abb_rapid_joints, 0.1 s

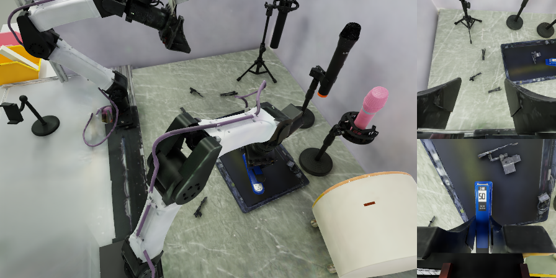R joints 22 118 96 -59 -19 -59, 376 -127 78, 2 36 -93, 99 -14 -3, 25. L joints -8 49 59 -39 -4 -6, 271 275 274, 87 -5 -49, -3 -100 6, 86. Camera 118 -482 741, 19 59 -79, 96 -29 1
T_ROB_R: MoveAbsJ [21.6,117.8,95.9,-58.6,-19.2,-58.6], vmax, fine, tool0;
T_ROB_R: g_MoveTo 24.7;
T_ROB_L: MoveAbsJ [-8.3,49.2,59.0,-39.4,-3.8,-5.9], vmax, fine, tool0;
T_ROB_L: g_MoveTo 85.8;

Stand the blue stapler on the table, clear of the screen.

T_ROB_R: MoveAbsJ [10.2,107.2,85.6,-51.8,-17.2,-45.5], vmax, fine, tool0;
T_ROB_R: g_MoveTo 0.0;
